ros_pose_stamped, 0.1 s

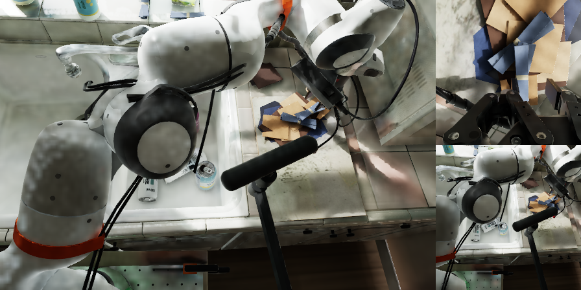R 487 -567 81, 1 -4 -100, 84 55 -1, 39. Camera 29 -212 740, 42 -11 -90, -1 -99 11
pose: {position: {x: 0.4869, y: -0.5668, z: 0.0805}, orientation: {x: 0.476, y: 0.879, z: -0.015, w: 0.013}}
gripper: {position: 0.0393}

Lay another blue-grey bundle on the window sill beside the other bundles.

pose: {position: {x: 0.4808, y: -0.5695, z: 0.0529}, orientation: {x: 0.475, y: 0.879, z: -0.039, w: 0.006}}
gripper: {position: 0.0396}
